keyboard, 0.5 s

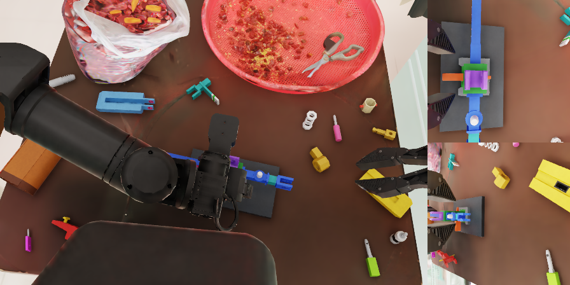R 290 640 254, -68 71 16, -22 0 -98, 32. L 23 734 261, 6 96 27, 98 0 -22, 59. Camera 819, 0 89 45, 100 0 0

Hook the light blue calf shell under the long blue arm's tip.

L> a50 r28 w3 i1 e3 l3 z12
